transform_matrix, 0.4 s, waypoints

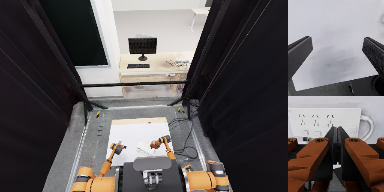R 368 -65 118, 12 21 -97, -46 -85 -24, 0. L 389 270 144, 28 -9 -96, -24 -97 2, 73. Camera -52 39 1511, 65 -3 -76, -5 -100 0
right matrix: 0.878 -0.462 0.125 0.368 -0.478 -0.854 0.207 -0.065 0.011 -0.241 -0.970 0.118; gripper: 0.000
left matrix: 0.930 -0.241 0.279 0.389 -0.225 -0.970 -0.085 0.270 0.292 0.016 -0.956 0.144; gripper: 0.073

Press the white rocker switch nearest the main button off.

right matrix: 0.875 -0.471 0.115 0.365 -0.484 -0.849 0.211 -0.012 -0.001 -0.240 -0.971 0.069
left matrix: 0.927 -0.241 0.286 0.390 -0.225 -0.970 -0.089 0.269 0.299 0.018 -0.954 0.146
